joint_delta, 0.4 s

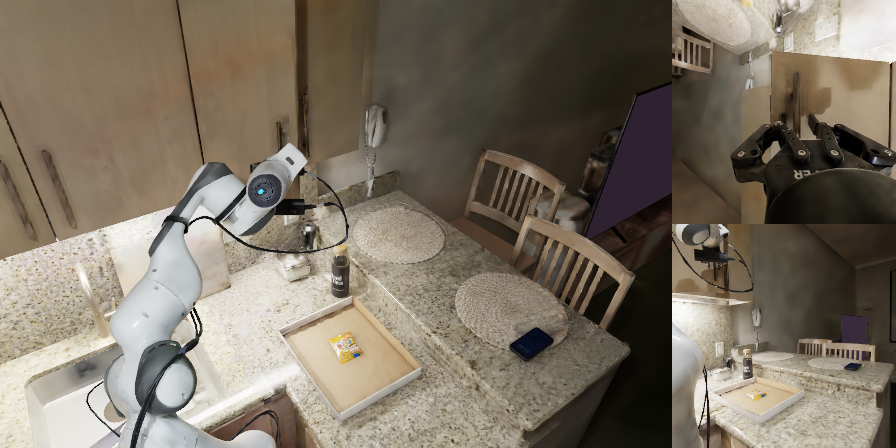R joints -33 -38 58 -99 76 139 -44, 426 537 715, 55 77 -34, -81 58 1, 44. Camera -152 -501 1354, 48 66 -58, 80 -59 0

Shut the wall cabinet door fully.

R302608714657491502452499
